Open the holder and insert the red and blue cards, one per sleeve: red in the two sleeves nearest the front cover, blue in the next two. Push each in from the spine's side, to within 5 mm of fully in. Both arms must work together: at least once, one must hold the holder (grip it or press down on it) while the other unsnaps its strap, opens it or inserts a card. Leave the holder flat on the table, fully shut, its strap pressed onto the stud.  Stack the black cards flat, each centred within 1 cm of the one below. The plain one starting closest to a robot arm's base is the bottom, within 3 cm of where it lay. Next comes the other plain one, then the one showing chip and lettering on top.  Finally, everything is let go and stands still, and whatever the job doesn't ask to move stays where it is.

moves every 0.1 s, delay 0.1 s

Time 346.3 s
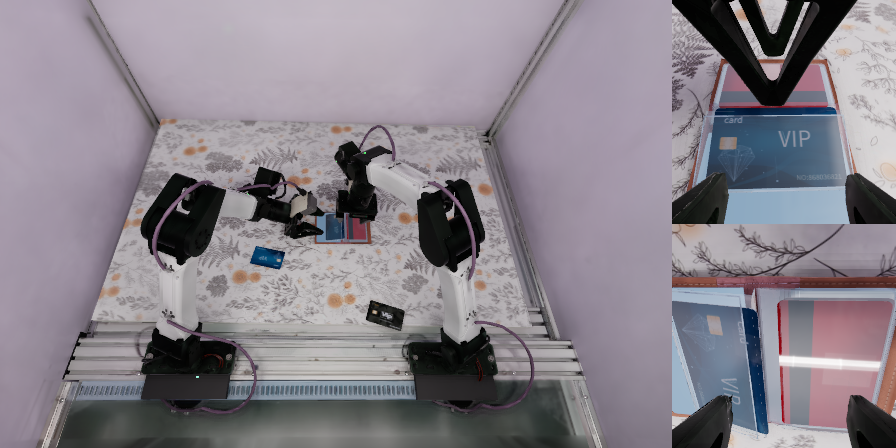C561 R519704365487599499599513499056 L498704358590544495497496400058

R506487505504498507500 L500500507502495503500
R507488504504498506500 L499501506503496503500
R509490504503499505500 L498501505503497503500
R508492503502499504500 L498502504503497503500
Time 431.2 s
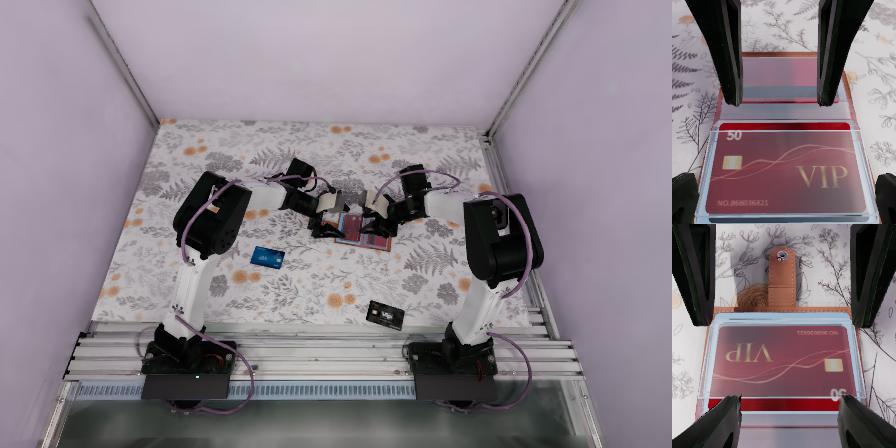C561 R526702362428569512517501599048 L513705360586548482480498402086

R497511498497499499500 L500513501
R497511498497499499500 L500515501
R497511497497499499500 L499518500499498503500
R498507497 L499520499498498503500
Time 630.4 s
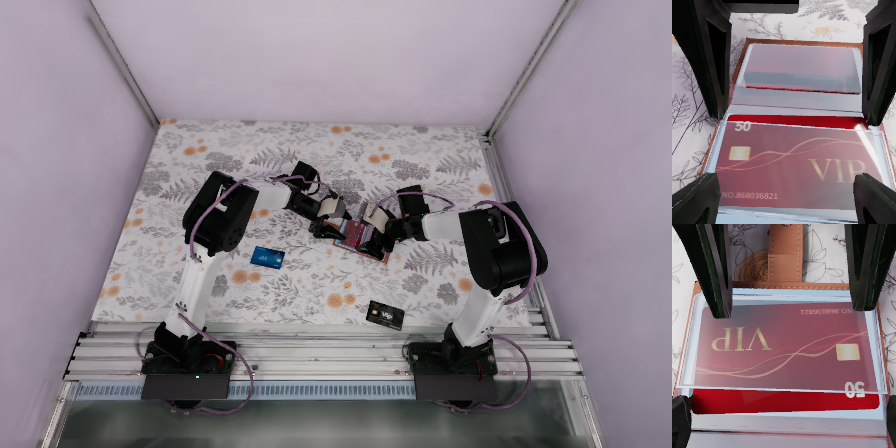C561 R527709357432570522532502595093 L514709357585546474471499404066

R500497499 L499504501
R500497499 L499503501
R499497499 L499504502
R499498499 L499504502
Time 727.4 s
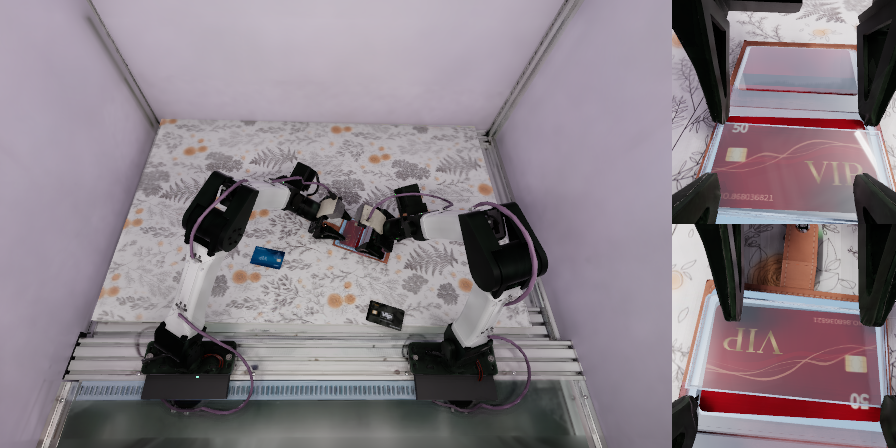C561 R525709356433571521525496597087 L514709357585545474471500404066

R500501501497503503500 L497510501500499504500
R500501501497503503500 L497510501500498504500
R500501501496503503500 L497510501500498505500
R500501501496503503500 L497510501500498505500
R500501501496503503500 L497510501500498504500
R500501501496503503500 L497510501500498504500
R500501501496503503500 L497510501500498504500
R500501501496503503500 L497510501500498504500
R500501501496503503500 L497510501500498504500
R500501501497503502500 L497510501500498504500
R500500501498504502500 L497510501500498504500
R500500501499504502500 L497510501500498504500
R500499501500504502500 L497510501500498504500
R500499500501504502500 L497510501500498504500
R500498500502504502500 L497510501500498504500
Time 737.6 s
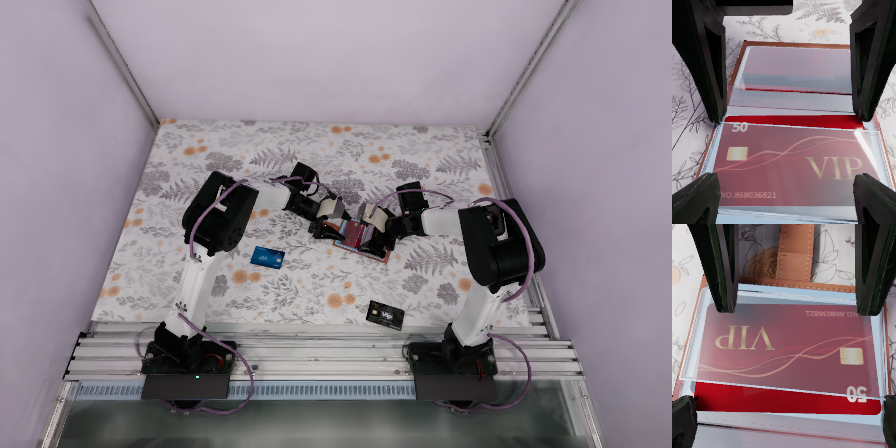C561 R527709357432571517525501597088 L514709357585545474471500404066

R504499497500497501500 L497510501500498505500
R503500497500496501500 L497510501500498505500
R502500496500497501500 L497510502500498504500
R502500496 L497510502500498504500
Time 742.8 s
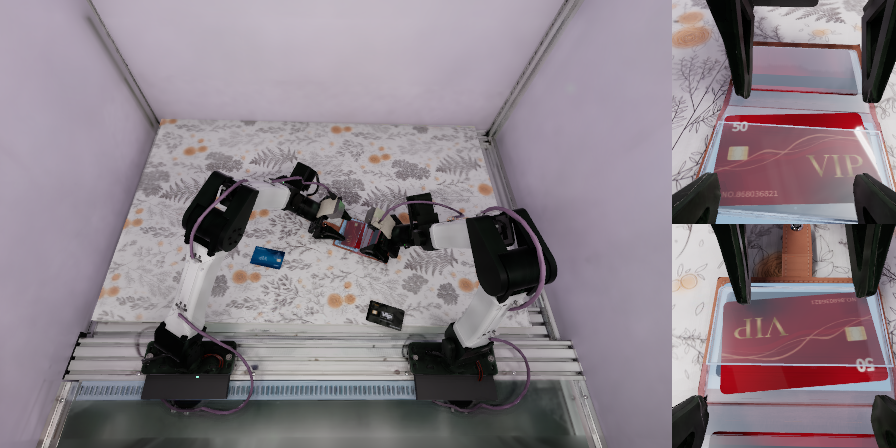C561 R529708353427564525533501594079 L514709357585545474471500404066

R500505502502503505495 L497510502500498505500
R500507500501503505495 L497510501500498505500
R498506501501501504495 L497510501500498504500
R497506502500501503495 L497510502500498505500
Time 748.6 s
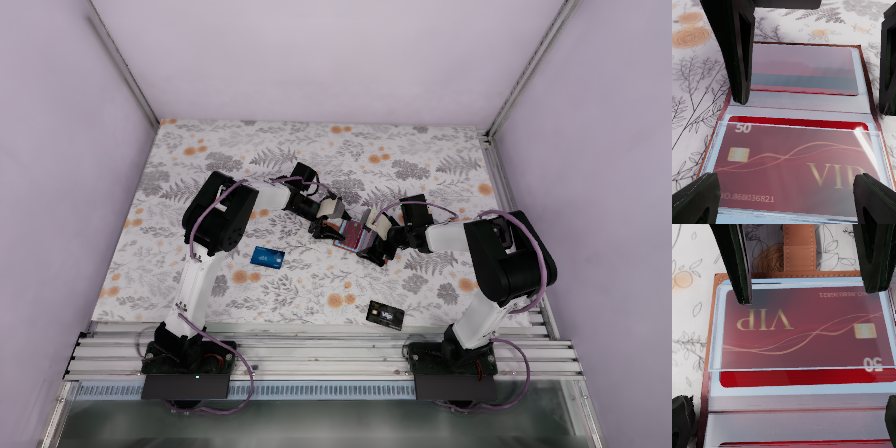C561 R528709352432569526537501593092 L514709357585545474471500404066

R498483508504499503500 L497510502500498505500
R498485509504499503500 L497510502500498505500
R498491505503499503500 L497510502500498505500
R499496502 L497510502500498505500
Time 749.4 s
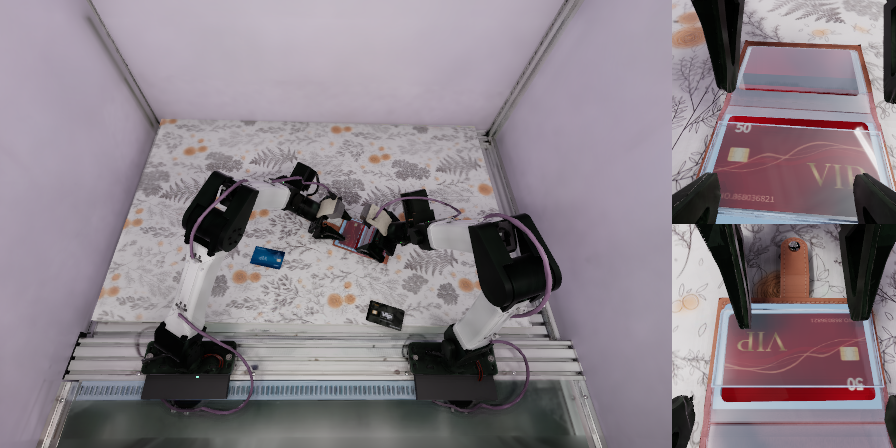C561 R527704354430566527535499594092 L514709357585545474471500404066

L497510502500498505500
R498501502500500498500 L497510502500498505500
R495502502499499496500 L497510502500498505500
R493502503499499494500 L497510502500498505500
R493505503497499492500 L497510502500498505500
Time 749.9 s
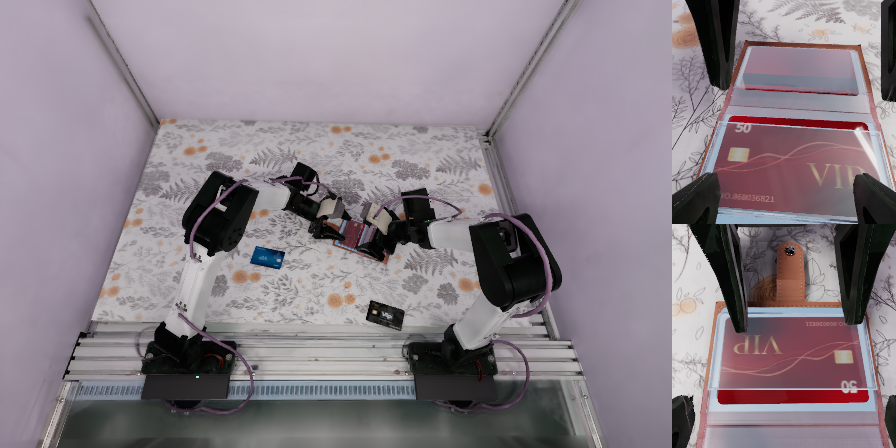C561 R527703355430566527535499594092 L514709357585545474471500404066

R495509498496499492500 L497510502500498505500
R498513495496500493500 L497510502500498505500
R502517494496501494500 L497510502500498505500
R503518494496501494500 L497510502500498505500
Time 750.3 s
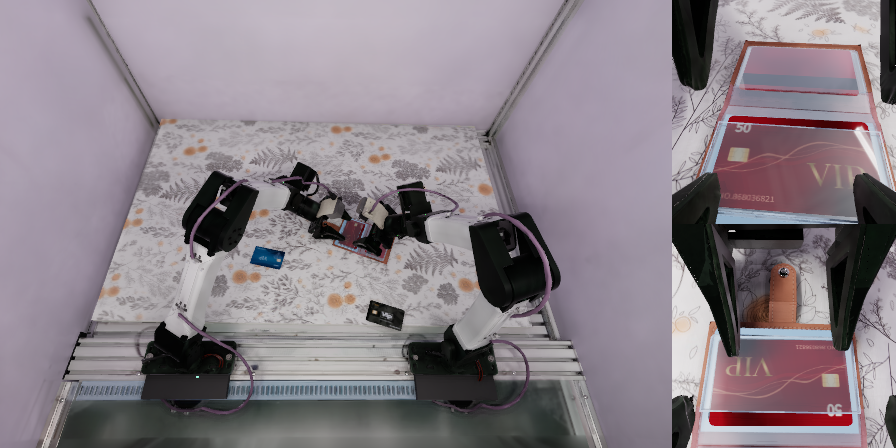C561 R524701357431567527534497594092 L514709357585545474471500404066

R502519494496501495500 L497510502500498505500
R502519494496501495500 L497510502500498505500
R502518494496501495500 L497510502500498505500
R501518494497501495500 L497510502500498505500
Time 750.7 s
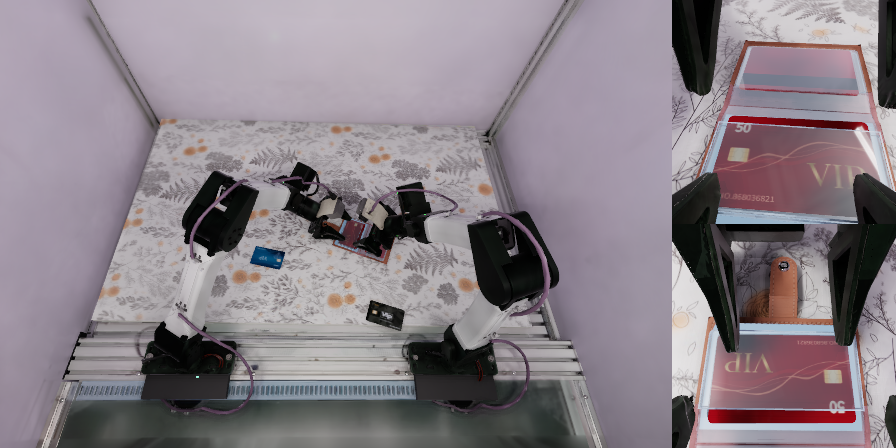C561 R525702357431568527534498594092 L514709357585545474471500404066

R501517494497501495500 L497510502500498505500
R501518495497501495500 L497510502500498505500
R501517495498501496500 L497510502500498504500
R501516495498501496500 L497510502500498505500
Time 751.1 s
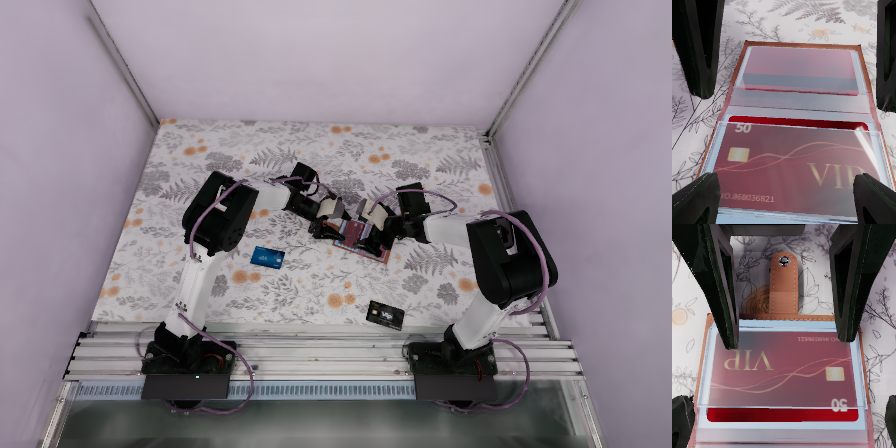C561 R525703357432568526534498594092 L514709357585545474471500404066

R501515495498500496500 L497510502500498505500
R501515494498501496500 L497510502500498505500
R501515494497501496500 L497510502500498504500
R501513494498500496500 L497510502500498505500
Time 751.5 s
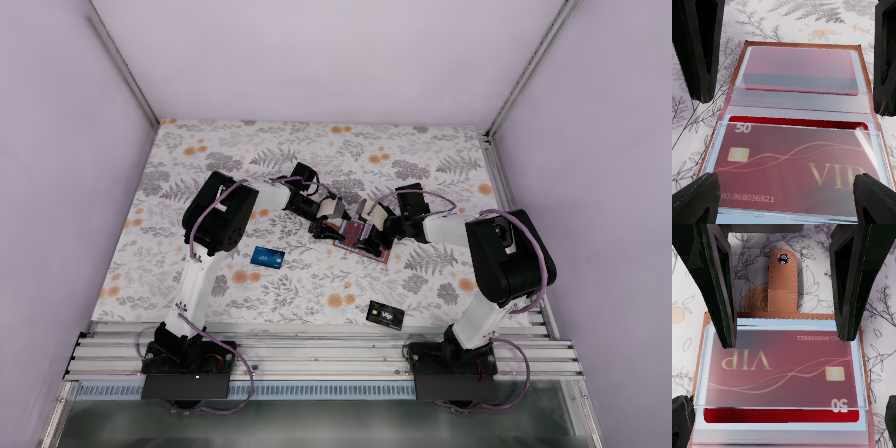C561 R525704357432569526534498594092 L514709357585545474471500404066

R501510495498500497500 L497510502500498505500
R502505497 L497510502500498505500
R501502499 L497510502500498505500
L497510502500498505500
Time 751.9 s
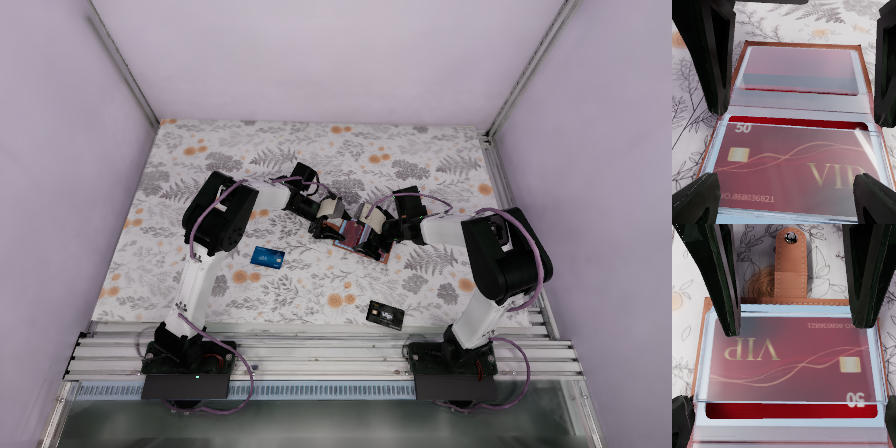C561 R525707356434571525534498594092 L514709357585545474471500404066

L497510502500498505500
L497510502500498504500
L497510502500498505500
R500500498 L497510502500498505500
R499500498501500500500 L497510502500498505500
R499500498 L497510502500498504500
R499500498 L497510502500498504500
R498498501503500500500 L497510502500498505500
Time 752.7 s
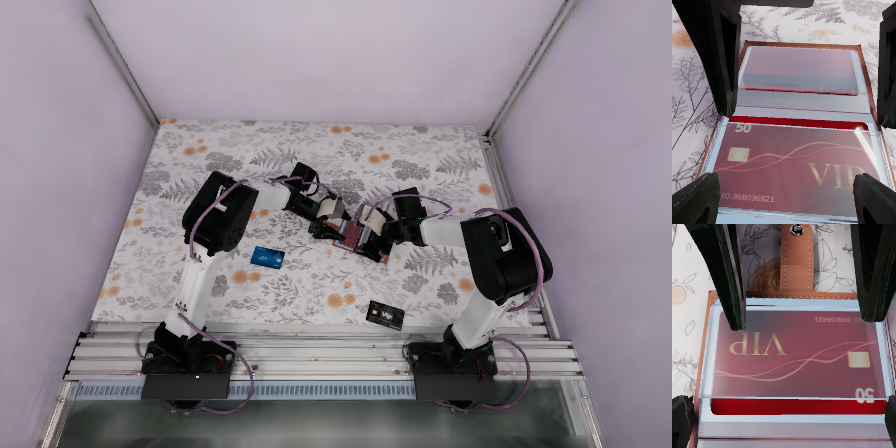C561 R525708354435572524534499594092 L514709357585545474471500404066

R498497502504500500500 L497510502500498505500
R498496502504500500500 L497510501500498505500
R499496502 L497510502500498505500
R500496502 L497510502500498505500
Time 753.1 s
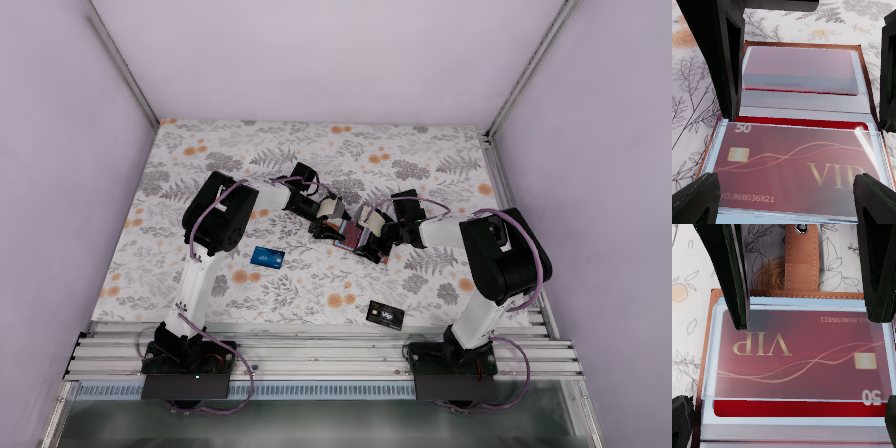C561 R524708354435572525534497594092 L514709357585545474471500404066

R500497502 L497510502500498505500
R500498502 L497510502500498505500
R500498502 L497510502500498505500
R500499502 L497510502500498505500
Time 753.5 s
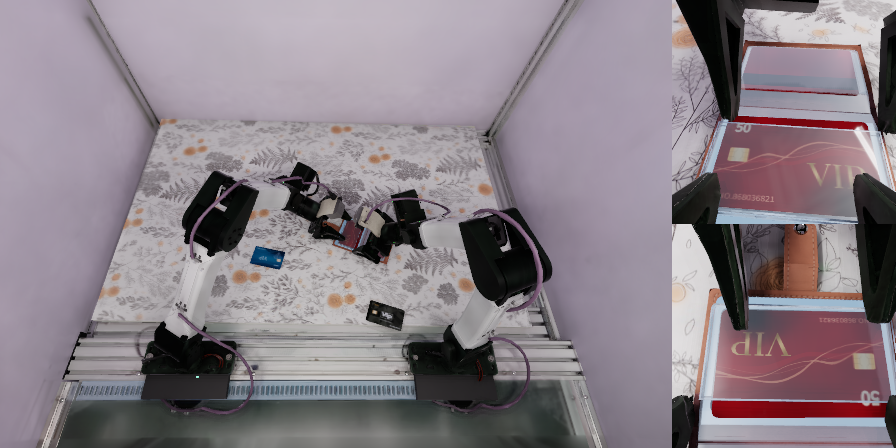C561 R524708354435571526534496594092 L514709357585545474471500404066

R500500501 L497510502500498505500
L497510502500498505500
L497510502500498505500
L497510502500498505500
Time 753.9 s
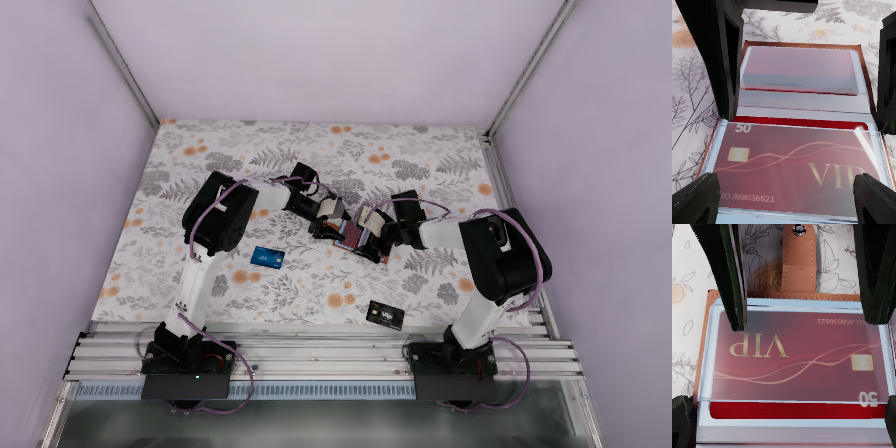C561 R524708354435571527534496594092 L514709357585545474471500404066

L497510502500498505500
L497510502500498505500
L497510502500498505500
L497510502500498505500
L497510502500498505500
L497510502500498505500
L497510502500498505500
L497510502500498505500
L497510502500498504500
L497510502500498504500
R500500501 L497510502500498505500
L497510502500498505500
R500500502 L497510501500498505500
R500500502 L497510502500498505500
R501500502 L497510502500498505500
R501500503 L497510502500498505500
R501500503 L497510502500498505500
R501500503 L497510502500498505500
R501500503 L497510502500498505500
R500499503 L497510502500498504500
R499499503 L497510502500498505500
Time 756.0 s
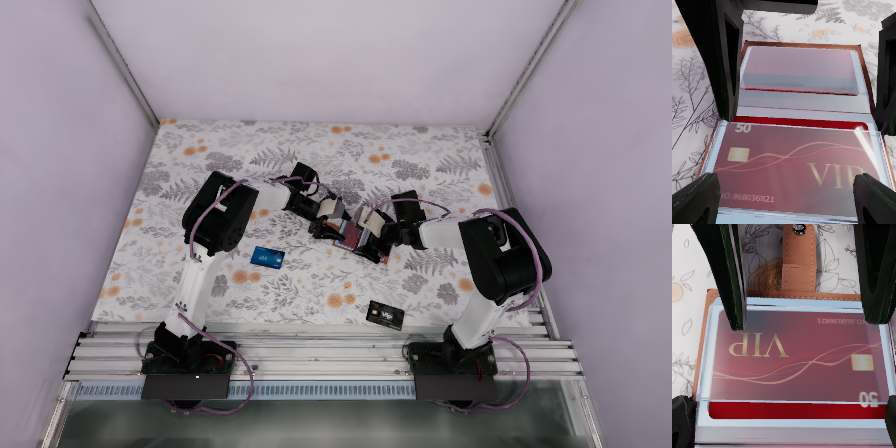C561 R524708355435571527534495594092 L514709357585545474471500404066

R499499502 L497510502500498505500
L497510502500498505500
L497510502500498505500
L497510502500498505500
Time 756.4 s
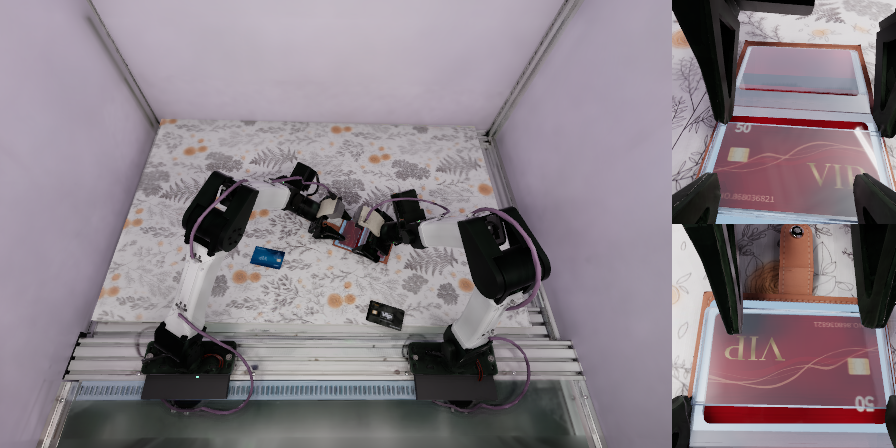C561 R524708355435571527533495594092 L514709357585545474471500404066

L497510502500498505500
L497510502500498505500
L497510502500498505500
L497510502500498504500
L497510502500498505500
L497510502500498505500
L497510502500498504500
L497510502500498505500
L497510502500498505500
R500500500499500500500 L497510501500498505500
R500500500498501501500 L497510502500498505500
R501501500 L497510502500498504500
L497510502500498505500
R501502500497501501500 L497510502500498505500
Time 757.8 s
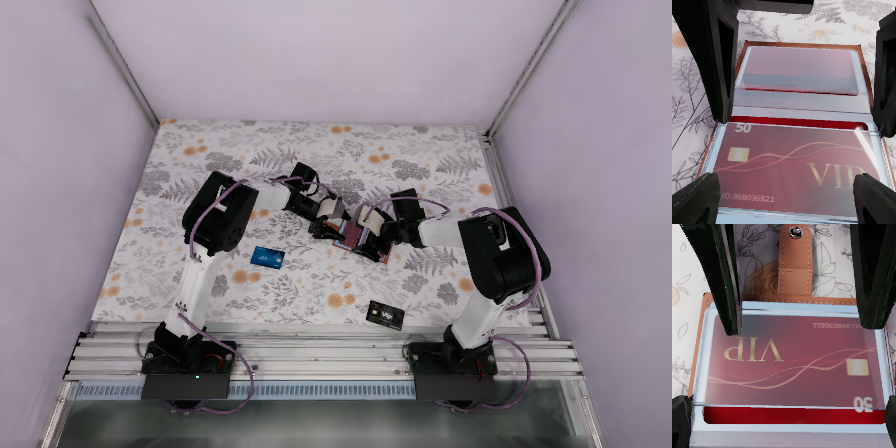C561 R524708355435571526534496594092 L514709357585545474471500404066

R501502499496501501500 L497510502500498505500
R500502499496501502500 L497510502500498505500
R501502499496501502500 L497510502500498504500
R501503499496501502500 L497510502500498505500
R501503499497501501500 L497510502500498505500
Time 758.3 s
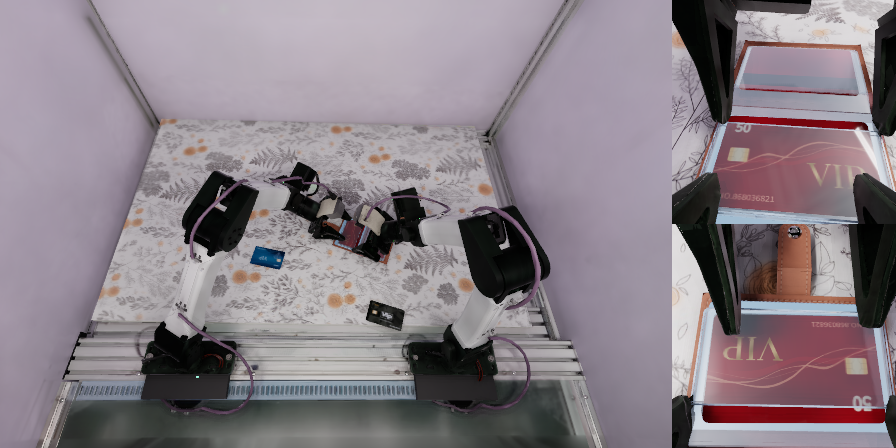C561 R524708355434571525533498594093 L514709357585545474471500404066

R501503499497502500500 L497510501500498505500
R501503499 L497510502500498504500
R501503499 L497510502500498504500
R501504499 L497510502500498505500
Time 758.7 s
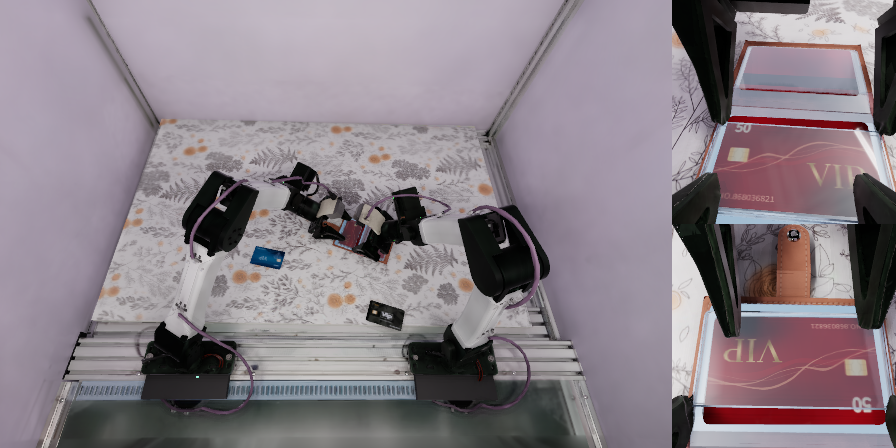C561 R524708356433570525534499594093 L514709357585545474471500404066

R501504499 L497510502500498505500
R502504499 L497510501500498505500
R502504499 L497510502500498504500
R502504499 L497510502500498504500
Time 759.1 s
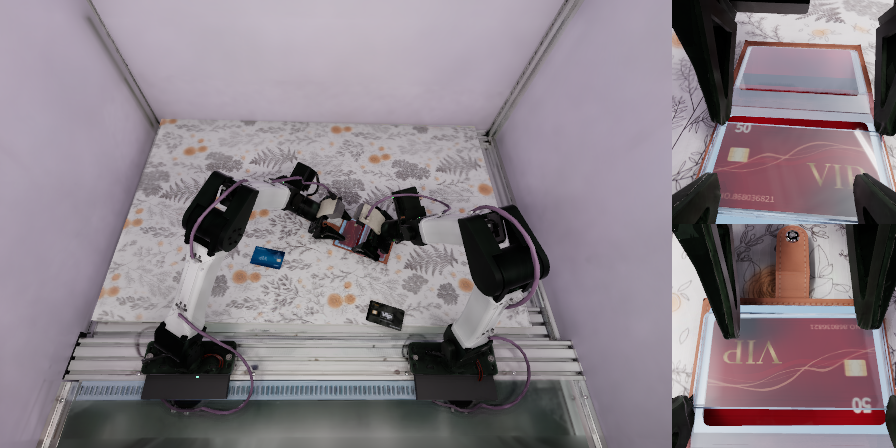C561 R524708356433570524535500594093 L514709357585545474471500404066

R502504499 L497510502500498504500
R502503499 L497510502500498505500
R502503499 L497510501500498505500
R501503499 L497510502500498504500
R502503499 L497510502500498504500
R502503499 L497510502500498504500
R502503498 L497510501500498505500
R502504498 L497510501500498504500
R502504498500500499500 L497510501500498504500
R502504498 L497510502500498505500
R502504498 L497510501500498505500
R503505497501500499500 L497510501500498504500
R503505497 L497510502500498504500
R503505498 L497510502500498504500
R503505497 L497510501500498504500
R503505497 L497510501500498505500
R502505497 L497510501500498504500
R503505497 L497510502500498504500
R503505497 L497510502500498504500
R503505497 L497510501500498504500
R503505497 L497510501500498504500
R503505497 L497510501500498504500
R503505497 L497510501500498505500
R503504497 L497510501500498504500
R503504497 L497510501500498504500
R503504497 L497510502500498504500
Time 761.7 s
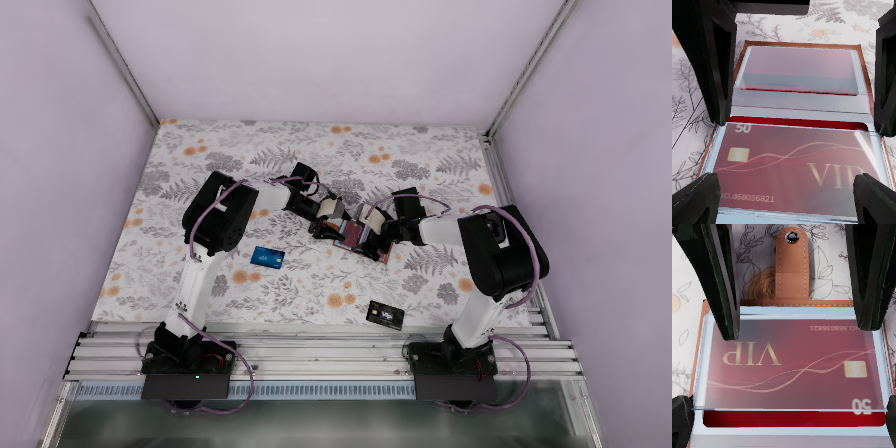C561 R524708356433570525535500594093 L514709357585545474471500404066

R503504497 L497510501500498504500
R503504497500500498495 L497510501500498504500
R503504497500500498495 L497510501500498504500
R503504497500500498495 L497510501500498505500
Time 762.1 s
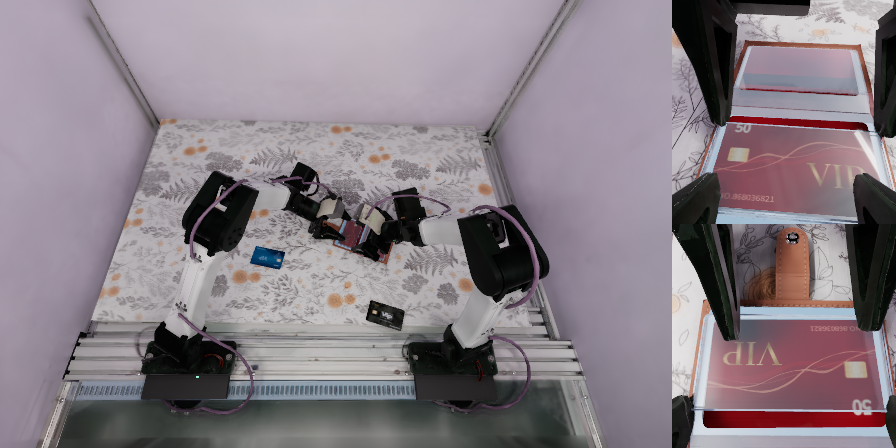C561 R524708356432569525534500594091 L514709357585545474471500404066

R503504498500501498495 L497510501500498504500
R503504498500500498495 L497510501500498504500
R504504499500501498495 L497510502500498504500
R504504499500501498495 L497510501500498504500
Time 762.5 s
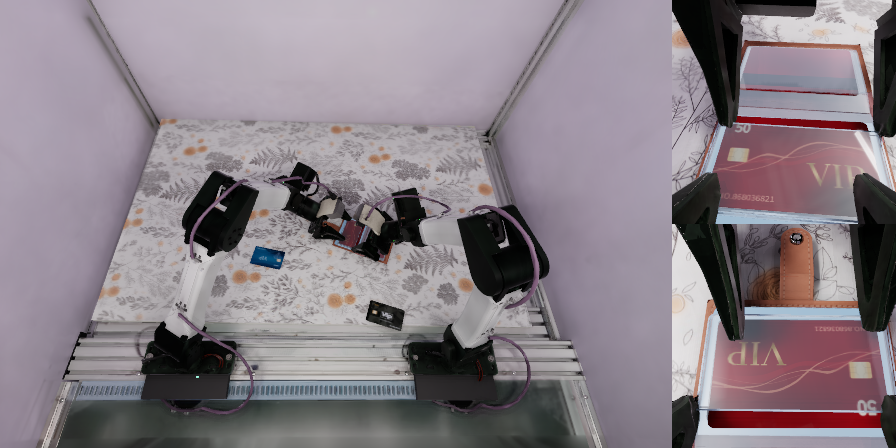C561 R524708355432569524534500594088 L514709357585545474471500404066

R504504499500501498495 L497510501500498504500
R504504499500501498495 L497510501500498505500
R504504500500501498509 L497510501500498504500
R504504500 L497510501501498504500
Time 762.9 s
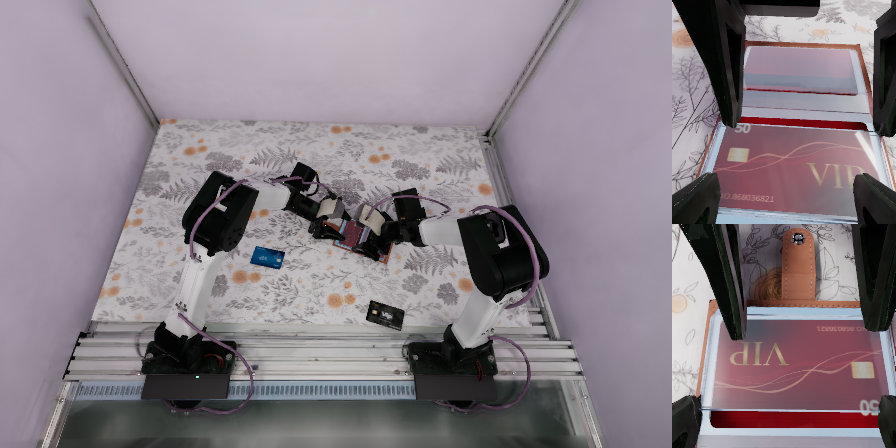C561 R524708355432569524534500594085 L514709357585545474471499404066

R504504500 L497510502501498504500
R504504500 L497510501501498504500
R504504500 L497510502500498504500
R504504500 L497510502500498504500
R504504500 L497510502501498504500
R504504500 L497510501501499504500
R504504500 L497510501501499504500
R504504500 L497510501500498504500
R504504500 L497510501500498505500
R504504500 L497510501500498505500
R504504500 L497510502501498504500
R504504499500501497514 L497510502501498504500
R503504499500501498508 L497510502501498504500
R503504499500501498506 L497510501500498504500
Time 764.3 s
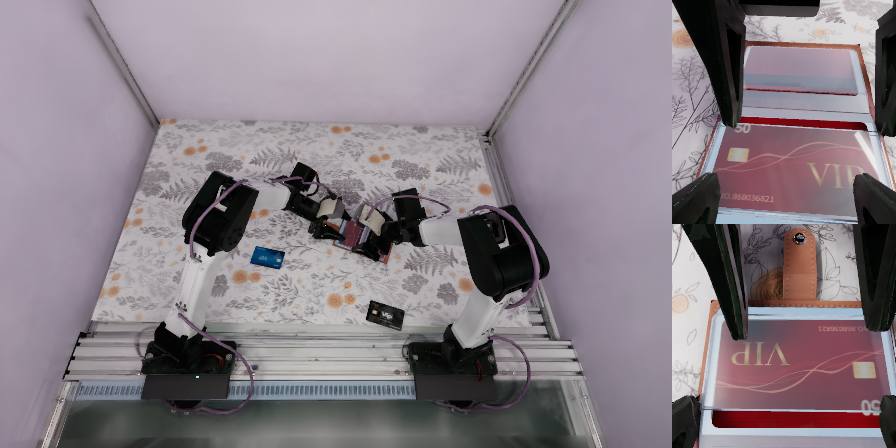C561 R524708355432569524534501594089 L514709357585545474471499404066

R503504498 L497510502501498504500
R503504498 L497510502501498505500
R503504498 L497510502500498505500
R503504498 L497510502500498504500
R503504498 L497510502500498505500
R503504498 L497510502501498505500
R503505498 L497510501501498504500
R503504498 L497510502501498504500
R503504498 L497510502500498505500
R503504498 L497510502500498505500
R503504498 L497510502500498505500
R503504498 L497510502500498505500
R503504498 L497510502500498505500
R503504498 L497510502500498505500
R503504498 L497510502501498505500
R503504498 L497510502500498505500
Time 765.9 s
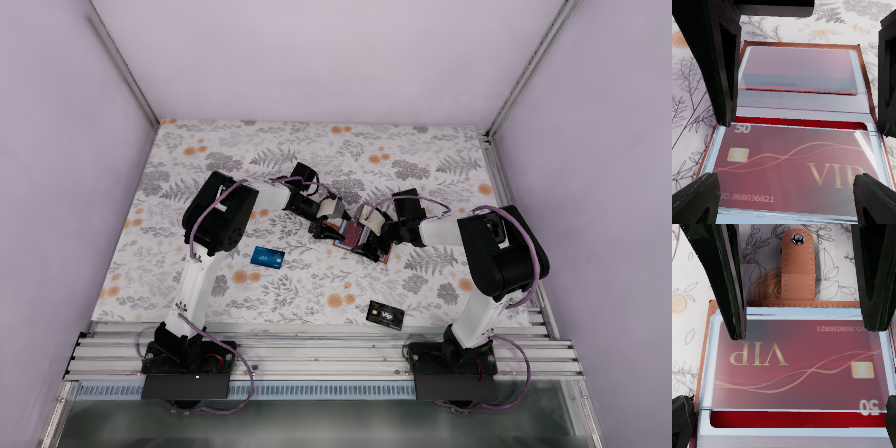C561 R524708355432569524534500594092 L514709357585545474471500404066

R503504498 L497510502500498505500
R503504498 L497510502500498505500
R503504498 L497510502500498505500
R503504498 L497510502500498505500
R503504498 L497510502500498504500
R503504498 L497510502500498505500
R503504499 L497510502500498505500
R503504499 L497510502500498505500
R503504499 L497510502501498505500
R503504500 L497510502500498505500
R504504500 L497510502500498505500
R504504500 L497510502500498504500
R504504500 L497510502500498505500
R504504501 L497510502500498505500
R504504501 L497510502501498505500
R504504501 L497510502500498505500
R504504501 L497510502500498505500
R504504501 L497510502500498505500
R504504501 L497510502500498505500
R504504501 L497510502500498505500
R504504501 L497510502500498504500
R504504501 L497510502500498504500
R504504501 L497510502500498505500
R504504501 L497510501500498505500
R504504501 L497510502500498505500
R504504501 L497510502501498504500
R504504501 L497510502500498505500
R504504501 L497510502500498505500
R504504501 L497510502500498505500
R504504501 L497510502500498505500
R504504501 L497510502501498504500
R504503501497500498500 L497510502500498504500
R504502501496500499500 L497510502500498505500
R504501501494500499500 L497510502500498505500
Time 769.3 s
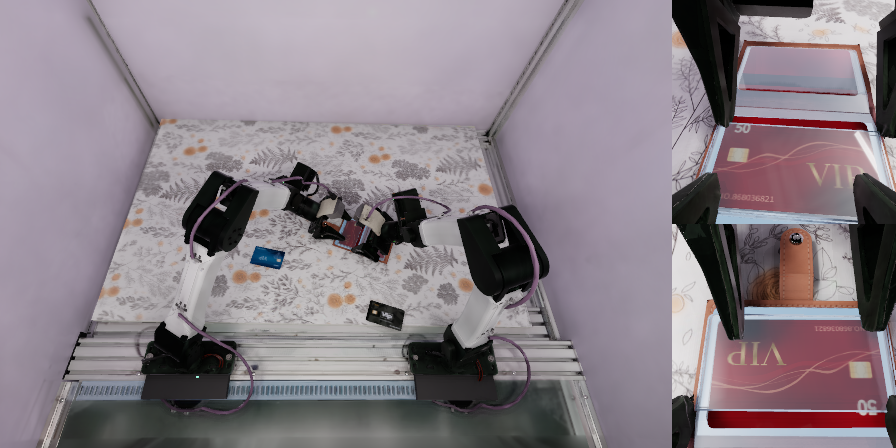C561 R524708355432569525534500594092 L514709357585545474471500404066

R504501500493500500500 L497510501500498505500
R504500500493500500500 L497510502500498504500
R504500500493499500500 L497510502500498505500
R506501501495499499500 L497510502500498505500
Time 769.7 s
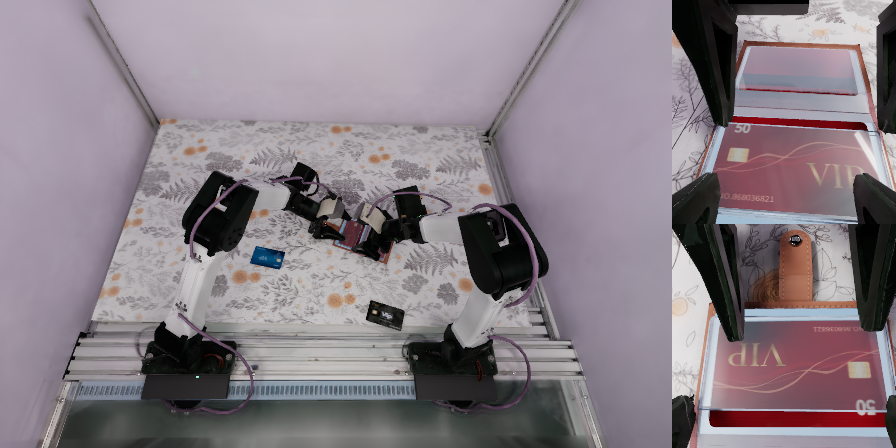C561 R524708356431569521534504594092 L514709357585545474471499404066

R508501503496500499500 L497510501500498504500
R511502504 L497510502500498504500
R513502506 L497510502500498505500
R512503505 L497510502500498505500
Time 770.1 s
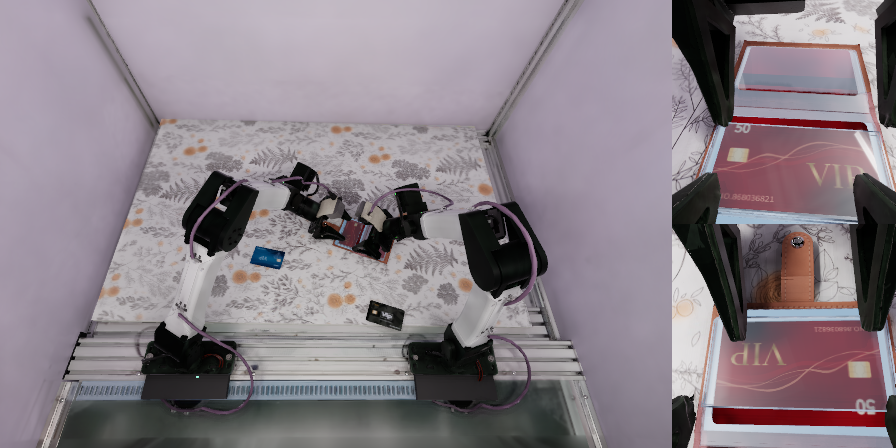C561 R524707356429568518532508594092 L514709357585545474471499404066

R511504505499501497500 L497510502500498505500
R511504506499502496500 L497510502500498504500
R511505506499502496500 L497510502500498504500
R511504506499503496500 L497510502500498505500
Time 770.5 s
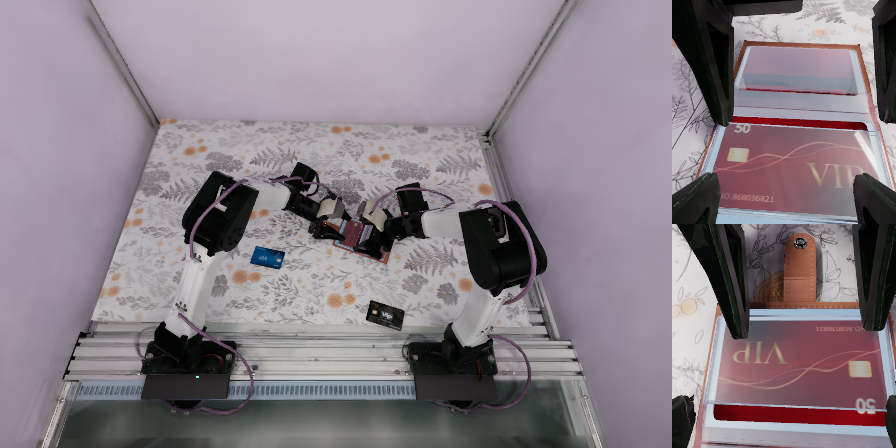C561 R524707356428567517530509595092 L514709357585545474471500404066

R511505506500503496500 L497510501501498505500
R511505506500503496500 L497510501500498504500
R511505506500503496500 L497510502500498504500
R511505506500503496500 L497510502500498505500
R511505506500503496500 L497510502500498505500
R511505506500503496500 L497510501501498504500
R511505506499503496500 L497510502500498504500
R511505506500503496500 L497510502500498505500
R511505506500503495500 L497510502500498505500
R511505506500503495500 L497510501500498505500
R511505506499503495500 L497510502500498505500
R511505506500503495500 L497510502500498505500
R510505505500503495500 L497510502500498504500
R509506505501504495500 L497510502500498504500
R508506504501504495500 L497510502500498505500
R507507503502504495500 L497510501500498505500
R506507502503504494500 L497510501500498505500
R506507502503504494500 L497510502500498505500
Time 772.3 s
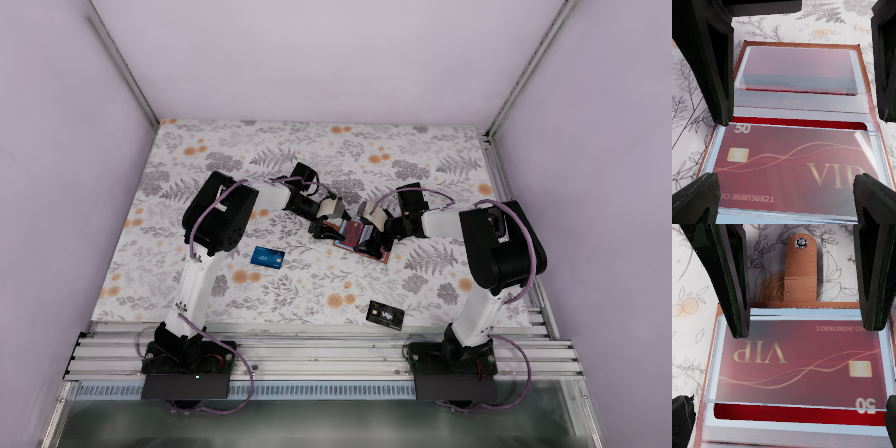C561 R525707355428567517530508595092 L514709357585545474471500404066

R506508502503504494500 L497510502500498505500
R507508503502504493500 L497510502501498504500
R507508503503504493500 L497510502500498505500
R507508502502504492500 L497510502500498505500
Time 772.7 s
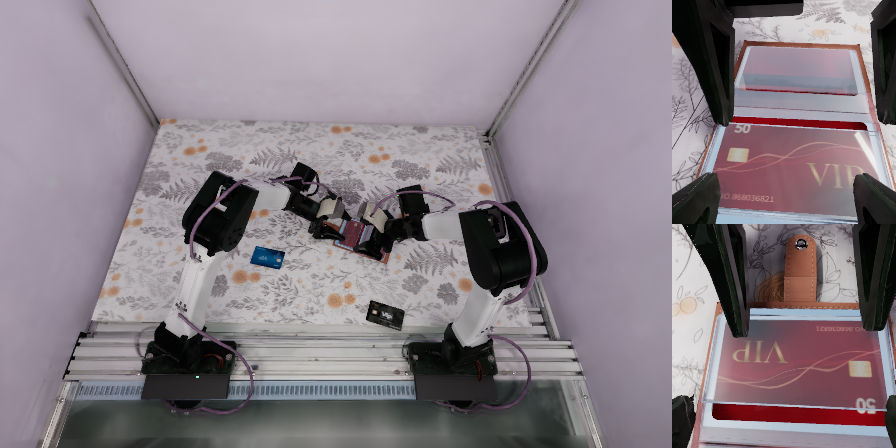C561 R525707355427566519530506595092 L514709357585545474471500404066

R507509502503504492500 L497510502500498505500
R507509502503504492500 L497510502500498504500
R507509502503504493500 L497510502500498504500
R507509502502504493500 L497510502500498505500
